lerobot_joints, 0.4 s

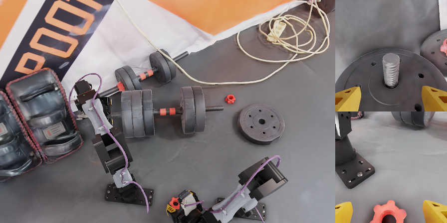R joints 129 82 23 -9 67 69, -16 30 66, 62 69 -36, 73 -68 -3, 71. L joints 35 87 73 -61 22 -67, 293 359 158, 41 -17 -90, 91 20 38, 62. Camera -361 20 1265, 53 7 -84, 13 -99 0
{"right_j1.pos": 129.0, "right_j2.pos": 82.3, "right_j3.pos": 23.0, "right_j4.pos": -9.3, "right_j5.pos": 66.7, "right_j6.pos": 68.8, "right_grip.pos": 76, "left_j1.pos": 34.7, "left_j2.pos": 86.5, "left_j3.pos": 72.6, "left_j4.pos": -61.4, "left_j5.pos": 22.0, "left_j6.pos": -67.4, "left_grip.pos": 66}

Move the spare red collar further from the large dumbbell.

{"right_j1.pos": 128.9, "right_j2.pos": 76.8, "right_j3.pos": 28.5, "right_j4.pos": -22.7, "right_j5.pos": 66.3, "right_j6.pos": 68.9, "right_grip.pos": 77, "left_j1.pos": 34.7, "left_j2.pos": 86.5, "left_j3.pos": 72.6, "left_j4.pos": -61.4, "left_j5.pos": 22.0, "left_j6.pos": -67.4, "left_grip.pos": 67}
